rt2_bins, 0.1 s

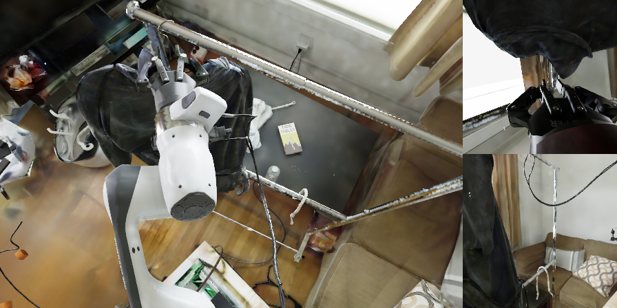R 370 549 1150, 52 82 -23, -82 56 11, 33. Camera 185 173 1725, 21 22 -95, 71 -70 -1

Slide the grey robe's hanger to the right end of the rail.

0 130 131 127 128 128 128 159
